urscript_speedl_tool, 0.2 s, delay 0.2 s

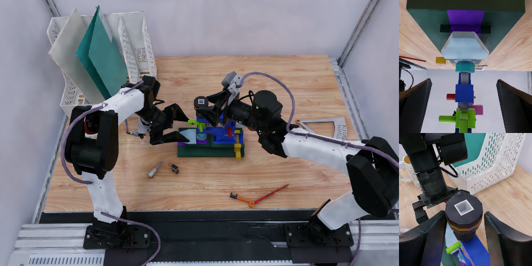R 10 675 524, -86 1 52, 52 -1 86, 44. L -60 828 530, 53 85 -2, 0 2 100, 76. Camera 920, -1 85 53, 100 1 0

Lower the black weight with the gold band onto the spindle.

speedl(in_tool([0.000, 0.003, -0.002, 0.00, 0.00, 0.00]), a=5) # right
rq_move(255) # right
speedl(in_tool([0.000, 0.000, 0.000, 0.00, 0.00, 0.00]), a=5) # left
rq_move(24) # left
